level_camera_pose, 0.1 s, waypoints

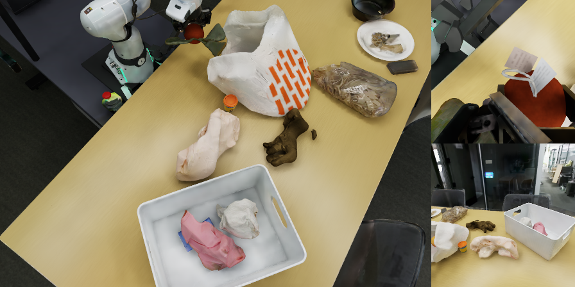R -80 871 909, 1 97 22, 97 -7 24, 62. Camera 1012, 0 89 45, 100 0 0
R480718477501597522597493524062

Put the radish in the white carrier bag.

R489726473502597523597492524023
